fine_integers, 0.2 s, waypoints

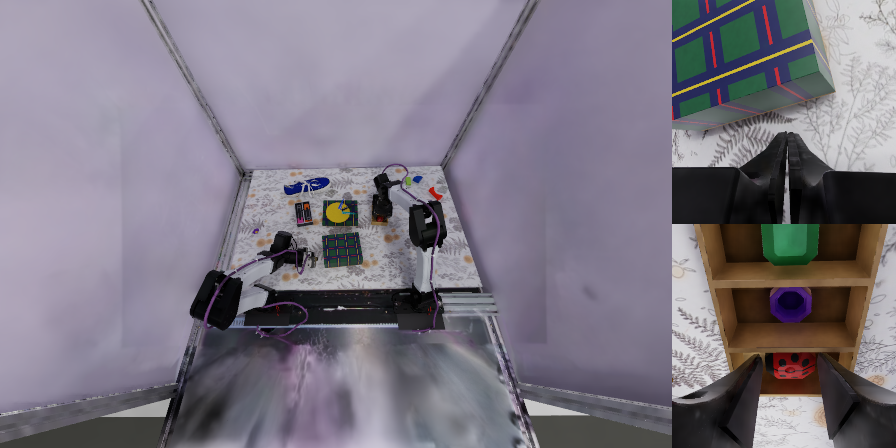R 409 -188 31, 25 -2 -97, -10 -99 -1, 41. L 187 118 43, 9 -86 -50, -92 12 -36, 0. Camera -169 10 958, 50 2 -86, 0 -100 -2
40884,-18848,3118,31093,-1626,3923,4065,18677,11762,4291,13779,-19242,11815,0

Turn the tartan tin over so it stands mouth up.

40177,-18838,7145,31105,-1541,3883,3967,18680,11764,4230,13797,-19100,11725,0
